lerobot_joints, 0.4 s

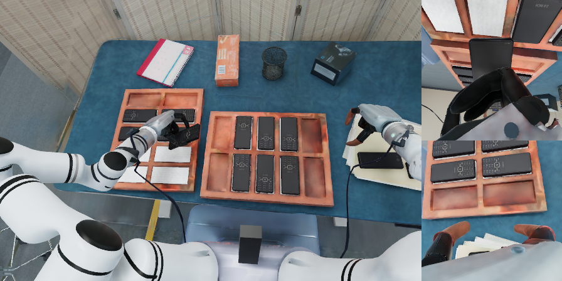R joints 43 -60 6 -102 -35 39 -17, 411 -289 118, -6 52 -85, 99 -6 -11, 65, tips -6 81 134, -13 139 147, -18 83 83, -33 84 73, -48 86 62. L joints -35 -67 -20 -113 23 43 21, 384 207 133, -4 -72 -69, 99 4 -11, 54, tips 11 86 128, 27 131 147, 33 80 94, 46 78 77, 62 74 66. Camera 3 2 889, 43 15 -89, 9 -99 -12
{"right_j1.pos": 43.2, "right_j2.pos": -59.8, "right_j3.pos": 5.9, "right_j4.pos": -101.7, "right_j5.pos": -35.2, "right_j6.pos": 39.3, "right_j7.pos": -16.9, "right_grip.pos": 63, "right_thumb_x.pos": -6.0, "right_thumb_y.pos": 80.6, "right_thumb_z.pos": 134.0, "right_index_x.pos": -13.2, "right_index_y.pos": 138.8, "right_index_z.pos": 146.8, "right_middle_x.pos": -18.3, "right_middle_y.pos": 83.1, "right_middle_z.pos": 83.3, "right_ring_x.pos": -33.4, "right_ring_y.pos": 84.4, "right_ring_z.pos": 72.6, "right_little_x.pos": -47.7, "right_little_y.pos": 85.8, "right_little_z.pos": 62.1, "left_j1.pos": -34.6, "left_j2.pos": -66.7, "left_j3.pos": -20.1, "left_j4.pos": -113.0, "left_j5.pos": 23.0, "left_j6.pos": 43.3, "left_j7.pos": 21.1, "left_grip.pos": 55, "left_thumb_x.pos": 10.9, "left_thumb_y.pos": 86.2, "left_thumb_z.pos": 127.5, "left_index_x.pos": 26.8, "left_index_y.pos": 131.3, "left_index_z.pos": 146.9, "left_middle_x.pos": 32.6, "left_middle_y.pos": 79.6, "left_middle_z.pos": 93.6, "left_ring_x.pos": 45.6, "left_ring_y.pos": 78.4, "left_ring_z.pos": 77.3, "left_little_x.pos": 62.0, "left_little_y.pos": 74.4, "left_little_z.pos": 66.4}

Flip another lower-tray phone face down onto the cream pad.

{"right_j1.pos": 41.1, "right_j2.pos": -62.0, "right_j3.pos": 11.5, "right_j4.pos": -104.3, "right_j5.pos": -36.6, "right_j6.pos": 37.5, "right_j7.pos": -9.1, "right_grip.pos": 71, "right_thumb_x.pos": -6.0, "right_thumb_y.pos": 81.5, "right_thumb_z.pos": 133.3, "right_index_x.pos": -13.3, "right_index_y.pos": 138.1, "right_index_z.pos": 146.8, "right_middle_x.pos": -18.3, "right_middle_y.pos": 83.1, "right_middle_z.pos": 83.3, "right_ring_x.pos": -33.4, "right_ring_y.pos": 84.4, "right_ring_z.pos": 72.6, "right_little_x.pos": -47.6, "right_little_y.pos": 85.8, "right_little_z.pos": 62.0, "left_j1.pos": -35.3, "left_j2.pos": -70.8, "left_j3.pos": -25.0, "left_j4.pos": -112.0, "left_j5.pos": 21.8, "left_j6.pos": 39.2, "left_j7.pos": 14.5, "left_grip.pos": 33, "left_thumb_x.pos": 11.0, "left_thumb_y.pos": 86.2, "left_thumb_z.pos": 127.6, "left_index_x.pos": 26.8, "left_index_y.pos": 131.3, "left_index_z.pos": 146.9, "left_middle_x.pos": 32.6, "left_middle_y.pos": 79.6, "left_middle_z.pos": 93.6, "left_ring_x.pos": 45.6, "left_ring_y.pos": 78.4, "left_ring_z.pos": 77.3, "left_little_x.pos": 62.0, "left_little_y.pos": 74.4, "left_little_z.pos": 66.4}
